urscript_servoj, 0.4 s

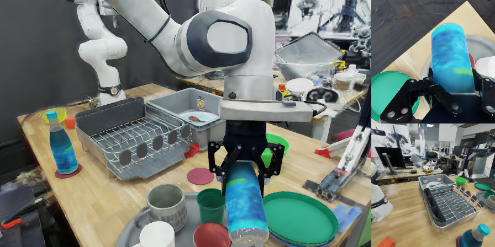R joints -2 29 -21 -107 -9 124 -68, 528 -268 188, -28 -23 -93, -78 62 8, 66. Camera 236 -520 515, 51 75 -42, 81 -58 -6
servoj([-0.0263, 0.5062, -0.3645, -1.8755, -0.1637, 2.1665, -1.1886])
rq_move(64)

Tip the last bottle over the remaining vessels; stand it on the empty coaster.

servoj([0.0821, 0.4991, -0.4695, -2.0254, -0.3971, 2.2007, -0.9743])
rq_move(181)
